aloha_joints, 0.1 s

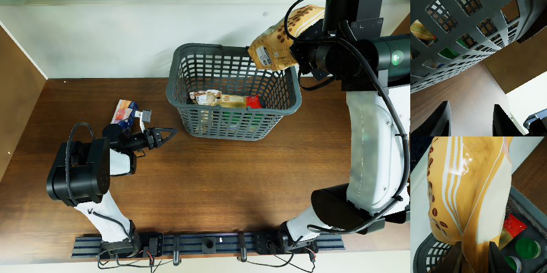R joints 11 98 139 -78 18 57, 398 -226 466, 82 -16 -56, -51 -64 -57, 23. L joints 6 109 33 77 79 -54, 349 119 168, 30 -95 2, -55 -15 82, 33. Camera -18 27 802, 48 -2 -88, -2 -100 2
[0.103, 1.911, 0.578, 1.346, 1.382, -0.936, 0.27, 0.194, 1.706, 2.422, -1.359, 0.321, 1.000, 0.19]

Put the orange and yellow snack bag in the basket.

[0.152, 1.856, 0.643, 1.258, 1.368, -1.027, 0.27, 0.296, 1.753, 2.443, -1.394, 0.472, 1.193, 0.00]
